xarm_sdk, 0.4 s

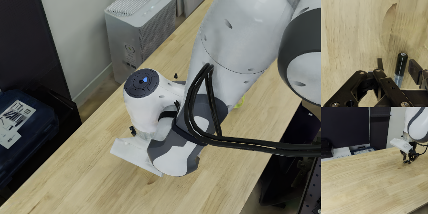R 534 -77 32, -2 -18 -98, 100 0 -2, 46. Camera 294 363 862, 30 -55 -78, -88 -48 0
arm.set_servo_cartesian([534.3, -76.8, 32.2, -178.8, 10.2, 90.4])
arm.set_gripper_position(446)

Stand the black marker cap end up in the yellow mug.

arm.set_servo_cartesian([544.6, -78.1, 15.6, -179.6, 10.3, 89.9])
arm.set_gripper_position(441)
